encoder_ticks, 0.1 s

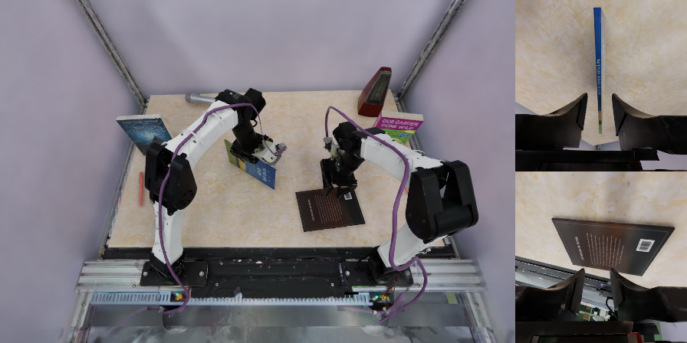R joints 15 95 64 -56 -12 11, 242 -196 78, -3 22 -97, 8 -97 -23, 44. L joints -32 120 113 -78 14 93, 357 75 140, -9 -25 -96, -82 57 -8, 44. Camera -108 20 863, 48 3 -87, 0 -100 -4
2221,3128,2774,1412,1908,2171,44,1681,3415,3332,1157,2213,3106,44

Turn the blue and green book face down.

2221,3128,2774,1412,1908,2171,45,1679,3445,3364,1119,2201,3103,43
